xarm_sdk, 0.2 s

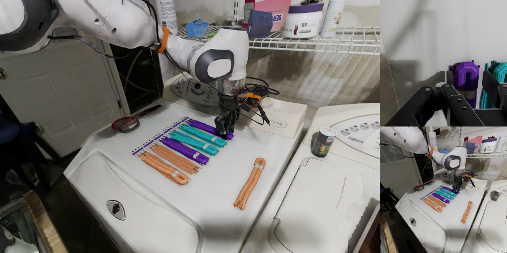R 683 -201 23, 0 1 -100, -100 -1 0, 43. Camera 194 -488 446, 59 58 -57, 66 -75 -8
arm.set_servo_cartesian([682.7, -200.9, 23.3, 179.7, 0.5, -89.5])
arm.set_gripper_position(418)

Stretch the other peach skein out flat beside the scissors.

arm.set_servo_cartesian([681.7, -202.6, 41.9, 179.9, 0.1, -93.2])
